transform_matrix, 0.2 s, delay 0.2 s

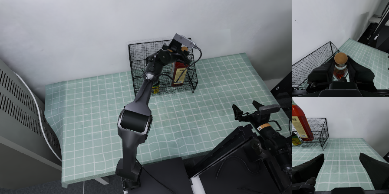R 182 -298 164, 96 -1 -27, -1 -100 1, 100. L 426 -37 335, 52 -71 -46, -81 -59 -1, 31. Camera -142 257 940, 51 -11 -85, -20 -98 0
right matrix: 0.270 -0.010 0.963 0.182 0.005 -1.000 -0.011 -0.298 0.963 0.008 -0.270 0.164; gripper: 0.100
left matrix: 0.267 -0.808 0.525 0.426 -0.380 -0.589 -0.714 -0.037 0.886 -0.009 -0.464 0.335; gripper: 0.031

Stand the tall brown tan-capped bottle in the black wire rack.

right matrix: 0.270 -0.010 0.963 0.182 0.006 -1.000 -0.012 -0.298 0.963 0.009 -0.270 0.164
left matrix: 0.253 -0.810 0.529 0.422 -0.376 -0.586 -0.717 -0.036 0.891 -0.017 -0.453 0.299; gripper: 0.000
